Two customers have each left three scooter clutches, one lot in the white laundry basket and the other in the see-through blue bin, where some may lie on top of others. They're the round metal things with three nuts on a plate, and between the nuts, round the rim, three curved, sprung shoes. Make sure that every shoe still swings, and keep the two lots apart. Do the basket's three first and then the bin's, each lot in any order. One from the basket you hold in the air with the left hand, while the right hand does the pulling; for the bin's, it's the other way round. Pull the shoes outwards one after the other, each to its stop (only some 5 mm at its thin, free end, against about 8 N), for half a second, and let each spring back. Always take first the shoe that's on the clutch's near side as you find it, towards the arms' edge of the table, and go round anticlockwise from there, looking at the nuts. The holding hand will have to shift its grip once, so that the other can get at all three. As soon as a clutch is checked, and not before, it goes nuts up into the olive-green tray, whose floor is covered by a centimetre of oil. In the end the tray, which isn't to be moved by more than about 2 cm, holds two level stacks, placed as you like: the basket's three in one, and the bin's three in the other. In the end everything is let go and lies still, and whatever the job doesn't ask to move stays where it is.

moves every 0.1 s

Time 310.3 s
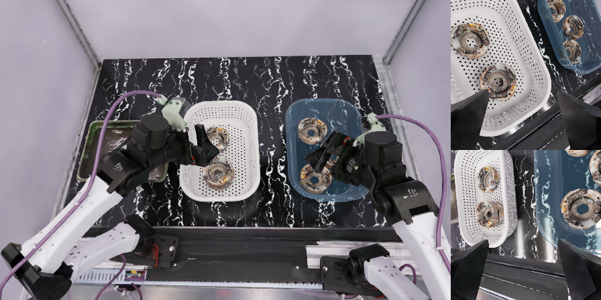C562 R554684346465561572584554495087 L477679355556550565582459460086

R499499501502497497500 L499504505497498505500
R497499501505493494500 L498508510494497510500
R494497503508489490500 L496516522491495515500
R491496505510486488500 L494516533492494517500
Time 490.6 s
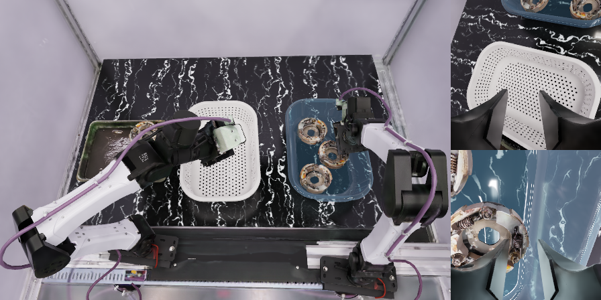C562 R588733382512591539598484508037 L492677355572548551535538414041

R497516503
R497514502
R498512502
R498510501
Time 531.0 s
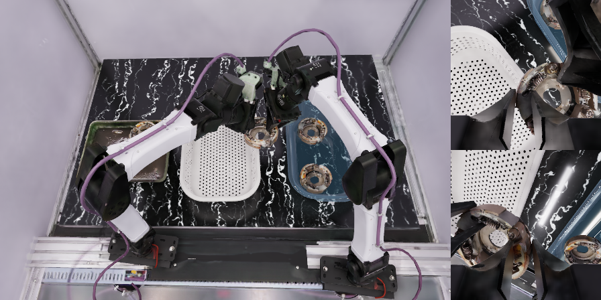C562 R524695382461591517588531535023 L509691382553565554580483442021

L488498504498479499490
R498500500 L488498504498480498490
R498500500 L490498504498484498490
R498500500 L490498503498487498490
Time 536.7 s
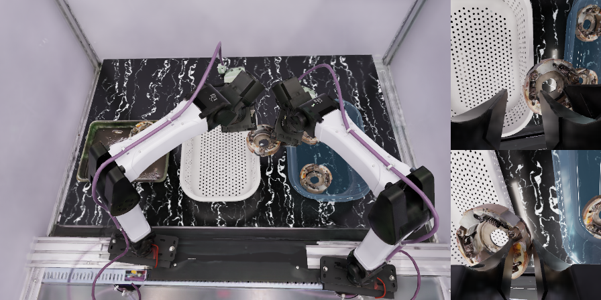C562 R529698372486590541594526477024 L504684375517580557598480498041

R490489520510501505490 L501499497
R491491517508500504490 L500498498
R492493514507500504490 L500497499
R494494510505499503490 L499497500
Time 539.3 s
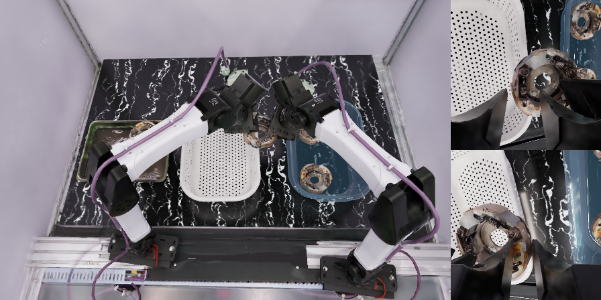C562 R527695376482586548593531479024 L506687377522579558597478493041

L501521504497500502500
L501519503497500502500
R501502499 L500517502497500502500
R500502499 L500517501497500503500
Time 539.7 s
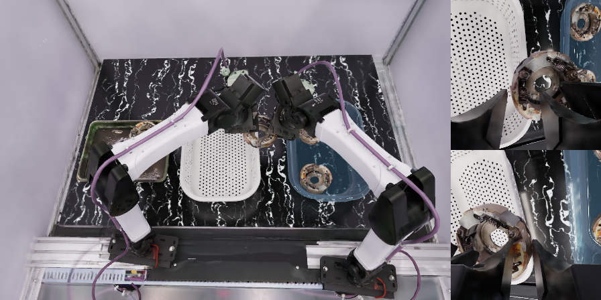C562 R527695376482586549593531479024 L506688377523578558597477493041

R500502499 L500518501497500503500
R501502500 L500518501497500503500
L500517501497500503500
L499513501497500503500
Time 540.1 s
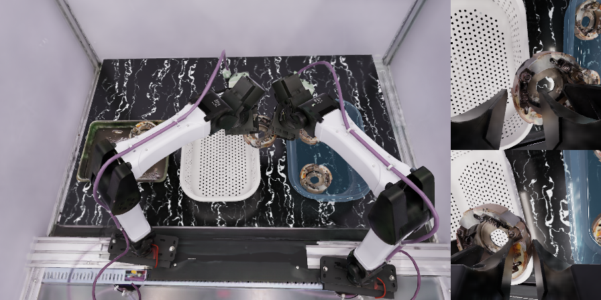C562 R527695376482586548593531479024 L506691378521580556597479493041

L500506500
hold
L500498499
L500497499
L499498499
L500498499
L499498499
L500498499
L499498499
L500498499
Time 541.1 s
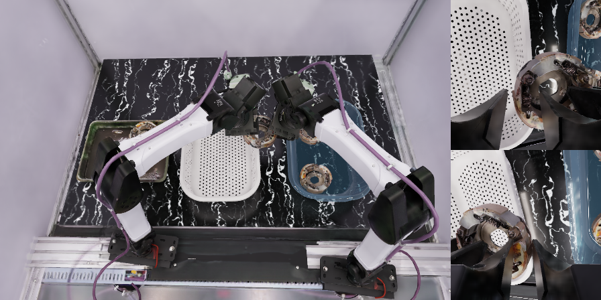C562 R527695376482586548593531479024 L506693378520581555598480494041

L500497500
L500497500
L501497500
L501497501
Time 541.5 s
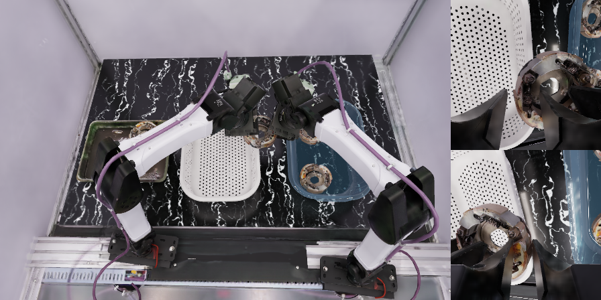C562 R527695376482586548593531479024 L506693377520581555598480494041

L501497501
L501497501
L501497501
L501497501
L500498501501499499460
L499500501501499498460
L499500501501499498473
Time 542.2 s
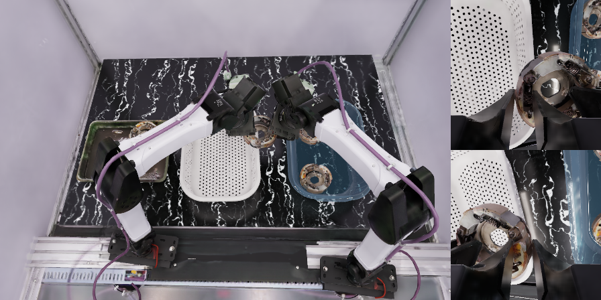C562 R527695376482586548593531479024 L506693378519581555598481494023

L500500500501500498477
L498500499501495498477
L496500498501491498477
L493500497501487498490
L489500497501483498490
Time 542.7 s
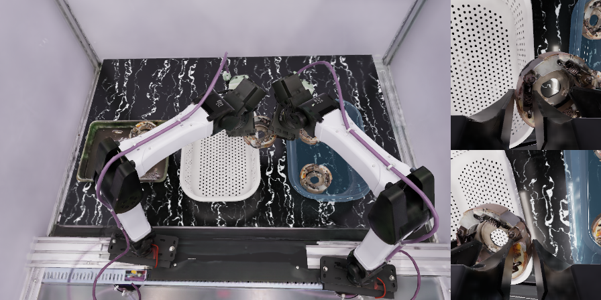C562 R526695376482586548593531480024 L506693377518581556598481497023

L488500497501483498490
L488500498501483498490
L489500499501485498490
L490499500501487498490
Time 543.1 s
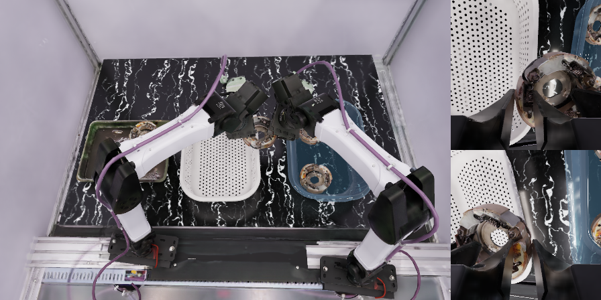C562 R526695376482586548593531481024 L505693376514581557598481505023

L491499501501489498490
L491499501501490498490
L492499501502491498490
L492499501502492498490
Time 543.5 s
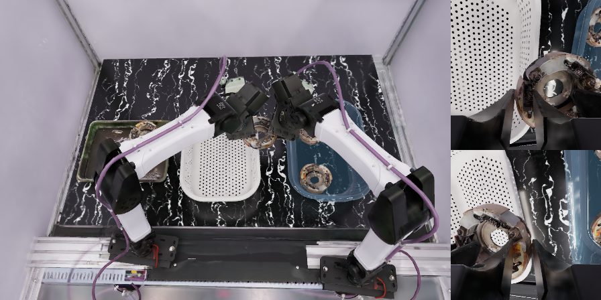C562 R526695376482586548593530481024 L504694376512581557598480508023

L493499501502493498490
L494498502501494499490
L497498503501496499490
L498498503501497499490
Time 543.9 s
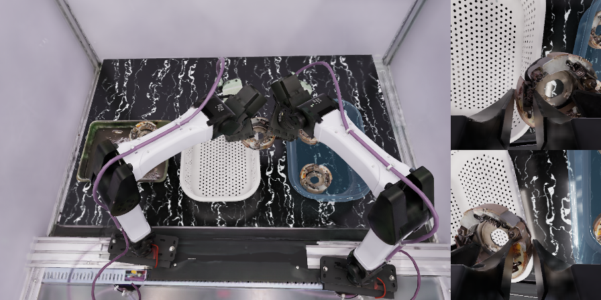C562 R526695375481586547593531481024 L503694375511581557597480510023

L499498503501497499490
L499498503501497499490
L499498503
L499498503
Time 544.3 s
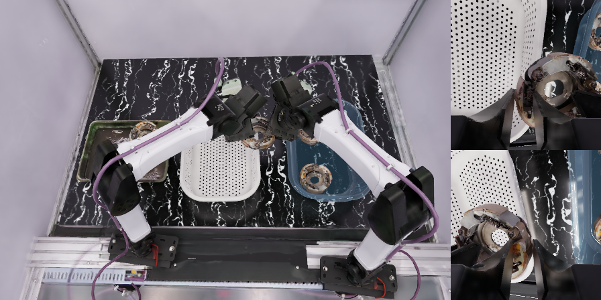C562 R525695376481586548593531481024 L503694375510581558597479512023

L499498503
L500499503
R502501500 L500499503
R502501500 L500499502
R502501499 L500499502
R502501499 L500499502
R502501499 L500499502
R502501499 L500499502
R502501499 L500499502
R502501499 L500499502
L500499502
R502501499 L500499502
L503499503501505500490
R502501499 L506499504501510500490
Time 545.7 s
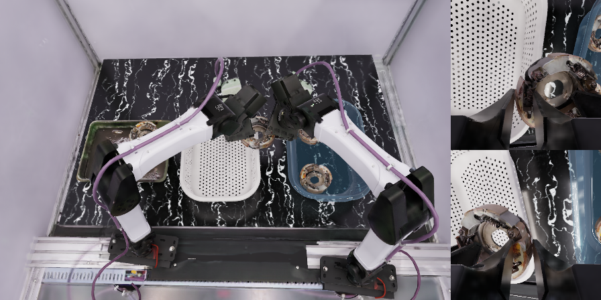C562 R525695376481585548592532480024 L503693376510581558597479512023

R502501499 L506499504501511500490
R502502497 L509499504501514500518
R501502496 L511500503500518501518
R501502495499498498490 L511500501500518501517
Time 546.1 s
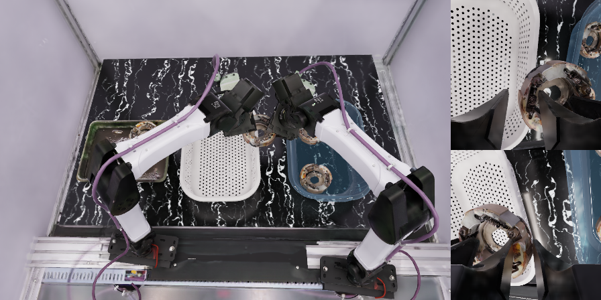C562 R527695377482585549591533476024 L503691380514578561596475510039

R498502495500496498490 L510505492495520503500
R495501495500494499490 L511509486491521503500
R494500497501494499490 L510511485485522501500
R494499499501495500490 L512511484481523499500
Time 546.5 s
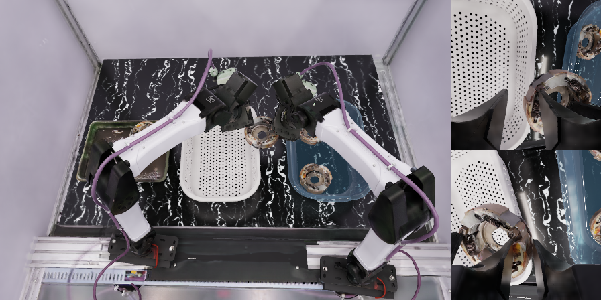C562 R528696376484587548592530476024 L502690383519579559595471508040

R494498500502496501490 L514512481478524498500
R494498501502497501490 L516519478476525498500
R494498501 L516525473479525501500
R494498501 L516525471483523503500
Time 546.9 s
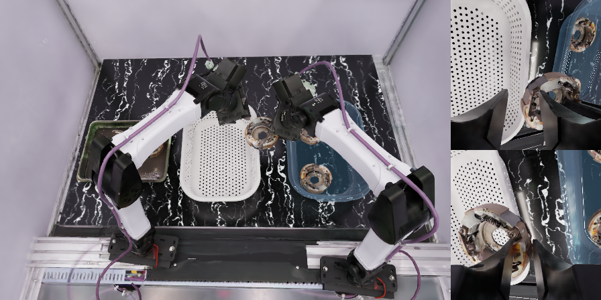C562 R528696376484587547593529478024 L502689385527583549593465508040

R495498501 L516520471487522504500
R496498502 L515517474490520504500
R497497502 L515517477491519504500
R498496502 L514518478492519504500
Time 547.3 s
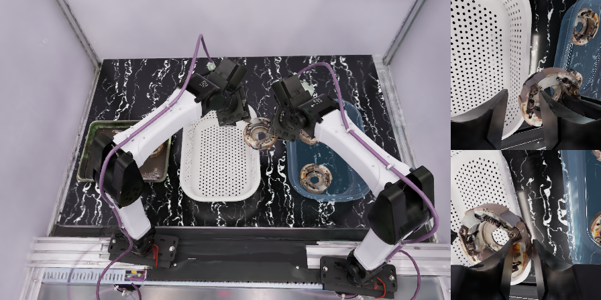C562 R527696376483586548593530479024 L502690384528585544594466506040

R499497502 L511516481493517504500
R500497501 L509510483495515502500
R499497501 L507505485497512501500
R499496501 L504502491499508500500
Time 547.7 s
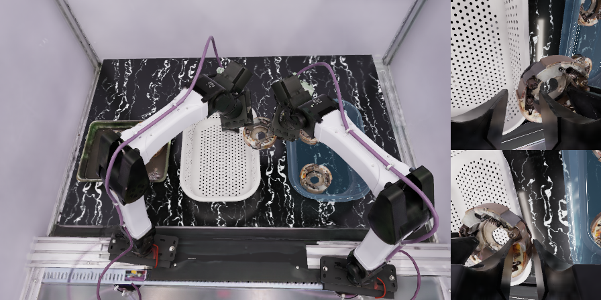C562 R527696376483586548593530479024 L505694380531588536595468497040

R500497501 L502499498500504500500
R500497500
R500497500 L499499502
R500497500 L499499503
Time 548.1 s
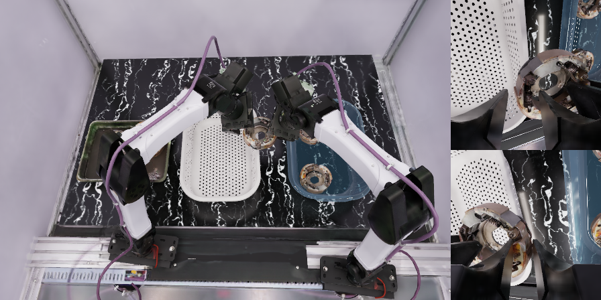C562 R527696376483586548593530479024 L505694379532588534595469494040

R500497500 L499499503
R500497500 L499499503
R500497500 L499499503
R500497500 L500499502
R500497500 L500499502
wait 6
L502501501501500497500
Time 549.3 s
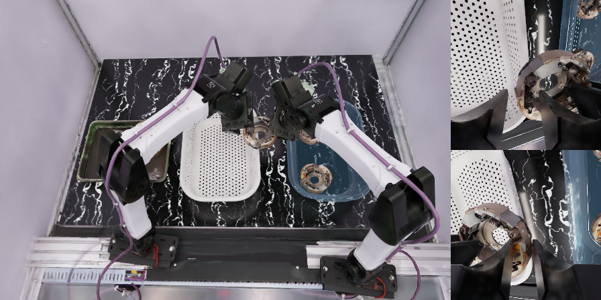C562 R527696376482586548593531479024 L505694379532588534595468494040

L502502501502500495500
L502505500502501493500
L499508497501501493500
L498503496501501494500
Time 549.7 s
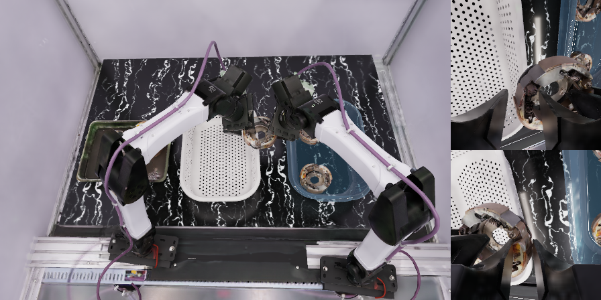C562 R527696376482586548593531479024 L506697380535587535594465493040

L498496497502501495500
L499493497502501496500
L497496495
L496498494
